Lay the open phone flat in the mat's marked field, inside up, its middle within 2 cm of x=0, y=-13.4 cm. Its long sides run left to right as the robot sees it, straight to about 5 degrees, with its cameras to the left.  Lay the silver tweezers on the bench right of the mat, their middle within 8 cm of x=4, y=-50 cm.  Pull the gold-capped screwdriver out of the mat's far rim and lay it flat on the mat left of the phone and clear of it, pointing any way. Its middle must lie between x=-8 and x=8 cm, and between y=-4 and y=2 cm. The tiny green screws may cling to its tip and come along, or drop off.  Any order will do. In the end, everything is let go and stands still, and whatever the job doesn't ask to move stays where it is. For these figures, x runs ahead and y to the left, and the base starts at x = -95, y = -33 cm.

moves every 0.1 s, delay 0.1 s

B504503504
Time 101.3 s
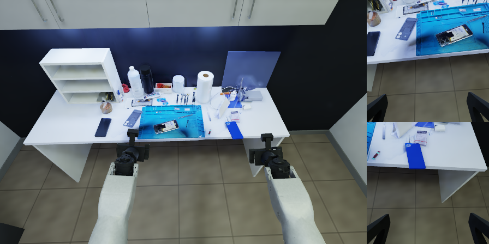C551 R591688359511563577599484498089e578654209 L445682363494561579599514498089e451654211 E500551

R502501499 L500502499 B509505503
R502501499 L500502499 B513507503
R502501499 B516509504
B518510504
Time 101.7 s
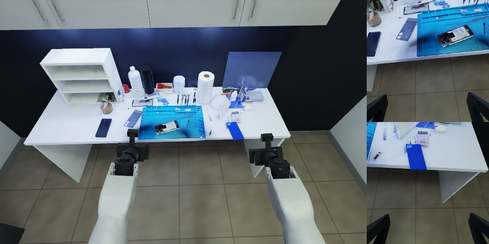C551 R591688359511563577599484498089e578654209 L444682363494561579599514498089e452654211 E500551

B518510504
B518510504
B518510504
B518510505
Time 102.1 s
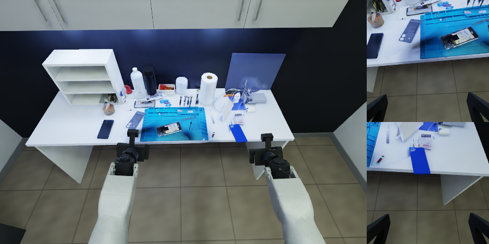C551 R591688359511563577599484498089e578654209 L444682363494561579599514498089e452654211 E500551

B517510505
B517510504
B517510504
B518510504
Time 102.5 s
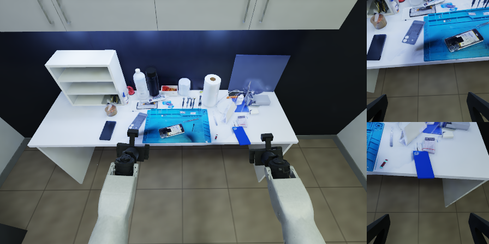C551 R591688359511563577599484498089e578654209 L444682363494561579599514498089e452654211 E500551

B518510504
B518510505
B518510505
B518510504
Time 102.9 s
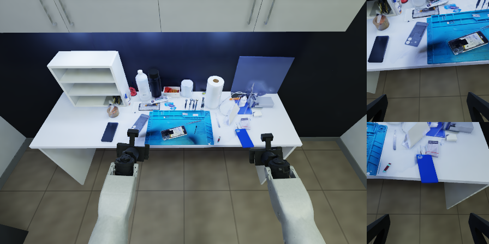C551 R591688359511563577599484498089e578654209 L444682363494561579599514498089e452654211 E500551

B518510504
B518510504
B518510504
B517510504
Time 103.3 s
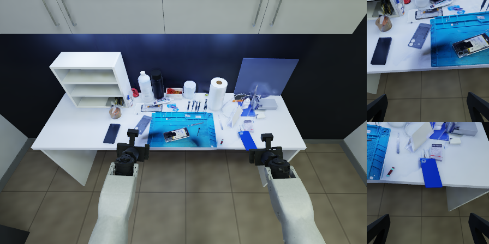C551 R591688359511563577599484498089e578654209 L444682363494561579599514498089e452654211 E500551

B517510504
B517510504
B518510505
B518509505
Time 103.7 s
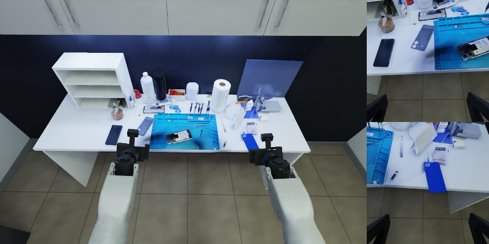C551 R591688359511563577599484498089e578654209 L445682363494561579599514498089e452654211 E500551

B518509504
B518510504
B518510504
B518510504
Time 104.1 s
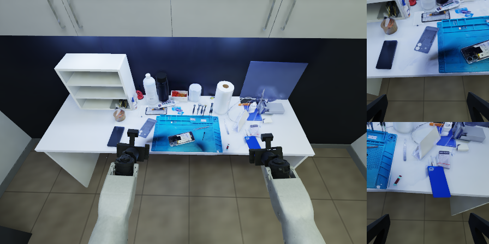C551 R591688359511563577599484498089e578654209 L445682363494561579599514498089e452654211 E500551

B518510505
B518510504
B517510504
B517510504
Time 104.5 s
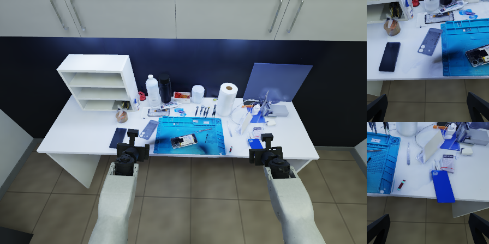C551 R591688359511563577599484498089e578654209 L445682363494561579599514498089e452654211 E500551

B517510504
B518510505
B518510505
B518510504
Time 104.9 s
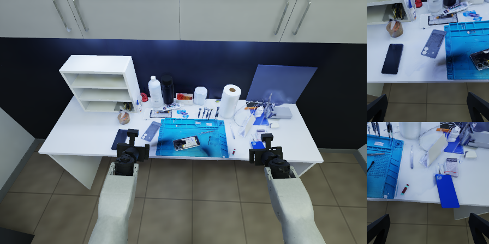C551 R591688359511563577599484498089e578654209 L445682363494561579599514498089e452654211 E500551

B518510504
B518510504
B518509504
B518509505
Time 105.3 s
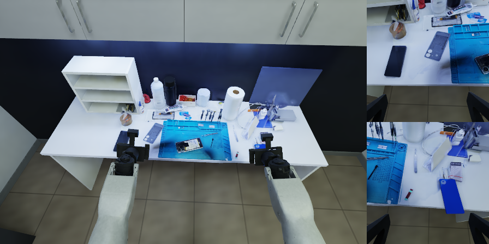C551 R591688359511563577599484498089e578654209 L445682363494561579599514498089e452654211 E500551

B518510504
B517510504
B517510504
B517510504
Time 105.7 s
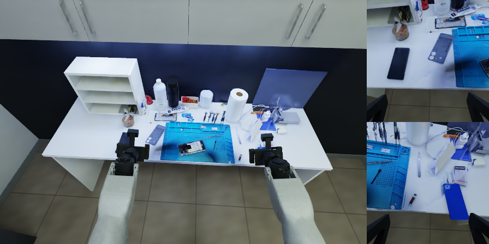C551 R591688359511563577599484498089e578654209 L445682363494561579599514498089e452654211 E500551

B518510505
B518510505
B518510505
B518510504
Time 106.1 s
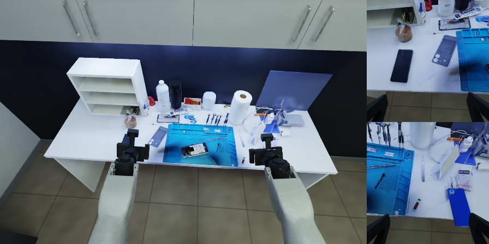C551 R591688359511563577599484498089e578654209 L445682363494561579599514498089e452654211 E500551

B518510504
B518510504
B518510504
B518509504
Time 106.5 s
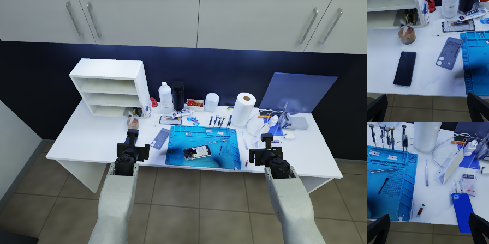C551 R591688359511563577599484498089e578654209 L445682363494561579599514498089e452654211 E500551

B518509504
B518509504
B518510504
B518510505
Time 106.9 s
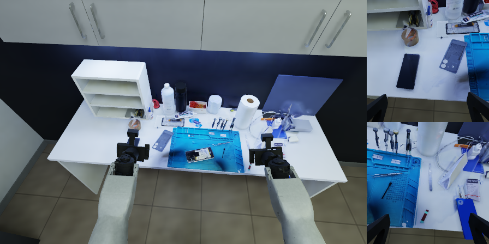C551 R591688359511563577599484498089e578654209 L445682363494561579599514498089e452654211 E500551

B517510504
B517510504
B517510504
B518510504
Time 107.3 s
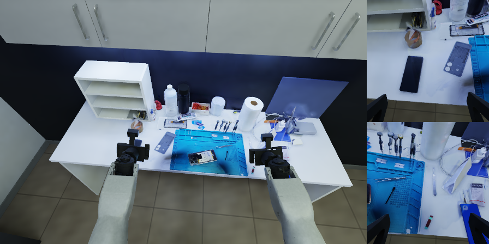C551 R591688359511563577599484498089e578654209 L445682363494561579599514498089e452654211 E500551

B518510504
B518510505
B518510505
B518510505
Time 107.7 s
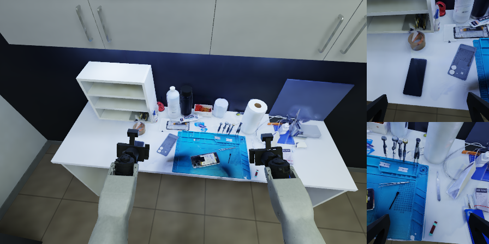C551 R591688359511563577599484498089e578654209 L445682363494561579599514498089e452654211 E500551

B518510504
B518509504
B518509504
B518509504
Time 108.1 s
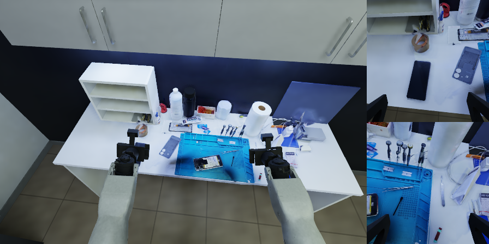C551 R591688359511563577599484498089e578654209 L445682363494561579599514498089e452654211 E500551

B518510504
B518510504
B518510504
B518510505
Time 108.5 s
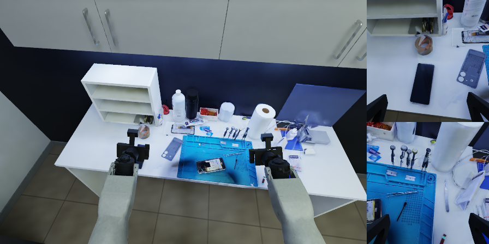C551 R591688359511563577599484498089e578654209 L445682363494561579599514498089e452654211 E500551

B517510505
B517510504
B517510504
B518510504
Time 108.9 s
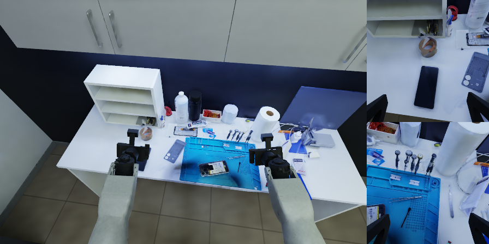C551 R591688359511563577599484498089e578654209 L445682363494561579599514498089e452654211 E500551

B518510504
B518509504
B518509505
B518509505
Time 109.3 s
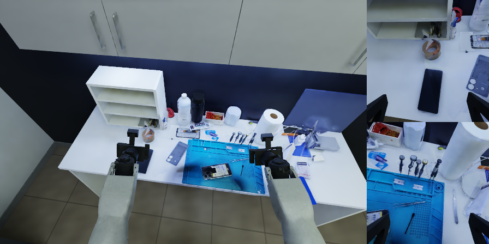C551 R591688359511563577599484498089e578654209 L445682363494561579599514498089e452654211 E500551

B518510505
B518510504
B518510504
B518510504
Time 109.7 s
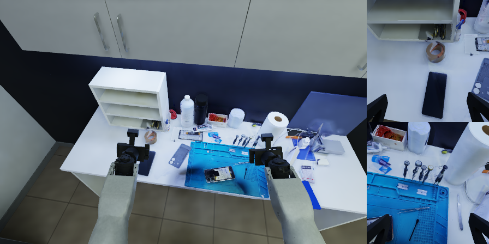C551 R591688359511563577599484498089e578654209 L445682363494561579599514498089e452654211 E500551

B518510504
B518510504
B518510504
B518510504
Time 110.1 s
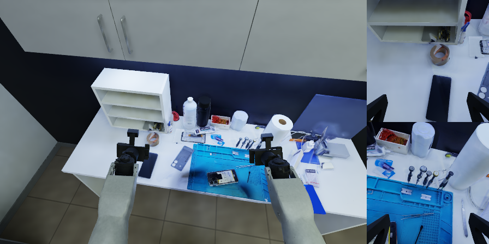C551 R591688359511563577599484498089e578654209 L445682363494561579599514498089e452654211 E500551

B518509504
B517509504
B517509505
B517510505
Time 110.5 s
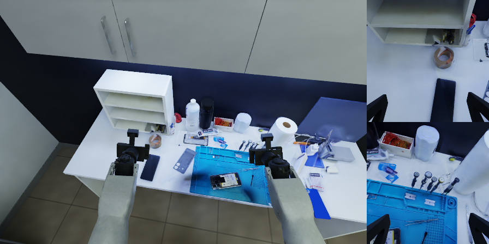C551 R591688359511563577599484498089e578654209 L445682363494561579599514498089e452654211 E500551

B518510504
B518510504
B518510504
B518510504
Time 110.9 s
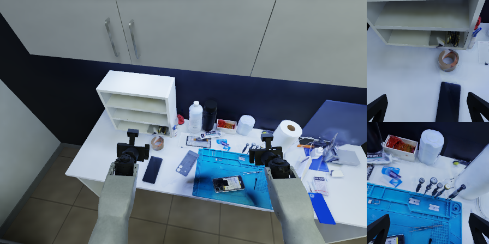C551 R591688359511563577599484498089e578654209 L445682363494561579599514498089e452654211 E500551

B518510504
B518510505
B518509505
B518509504
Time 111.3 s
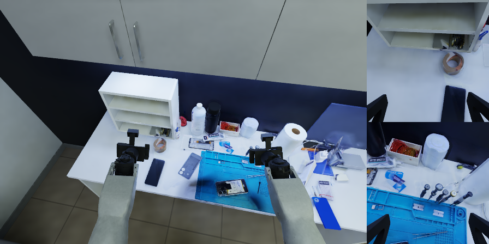C551 R591688359511563577599484498089e578654209 L445682363494561579599514498089e452654211 E500551

B518509504
B518510504
B518510504
B518510505
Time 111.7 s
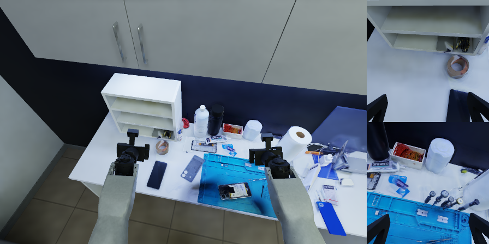C551 R591688359511563577599484498089e578654209 L445682363494561579599514498089e452654211 E500551

B518510504
B518510504
B518510504
B518510504
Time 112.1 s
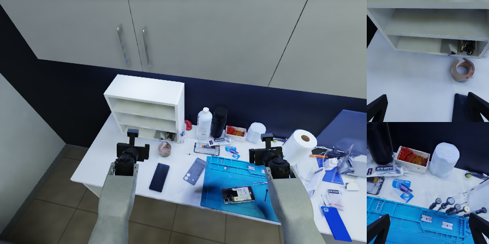C551 R591688359511563577599484498089e578654209 L445682363494561579599514498089e452654211 E500551

B518509505
B517509504
B517509504
B513507503
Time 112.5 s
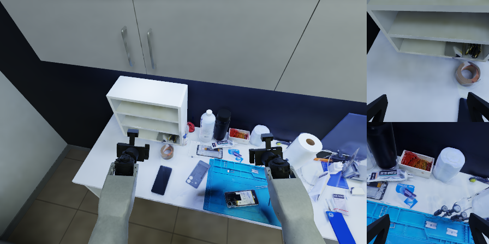C551 R591688359511563577599484498089e578654209 L445682363494561579599514498089e452654211 E500551

B509505502
B505503501
hold
hold
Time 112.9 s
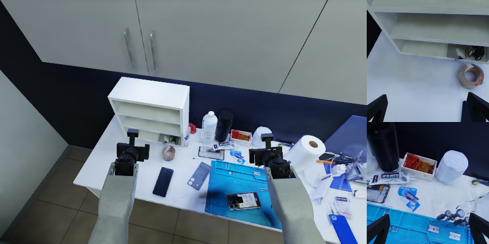C551 R591688359511563577599484498089e578654209 L445682363494561579599514498089e452654211 E500551

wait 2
R498504496498496498500
R496508492495491497500
R497517483491484493500
R499523477488480490500
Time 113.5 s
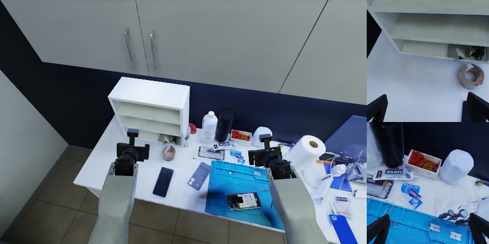C551 R589690358506566575598483507089e583653208 L445682363494561579599514498089e452654211 E500551

R500526473487476488500
R501527473486474488500e567480501
R499528471485472487500e568476507
R499531470484471486500e566473513
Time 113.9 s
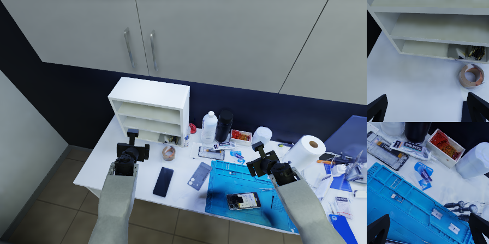C551 R584700348492578562587475542089e605648208 L445682363494561579599514498089e452654211 E500551

R500531470484470485500e564470520
R502529471484469485500e559469526
R503528472484469485500e552469531
R503527473484469485500e543471533
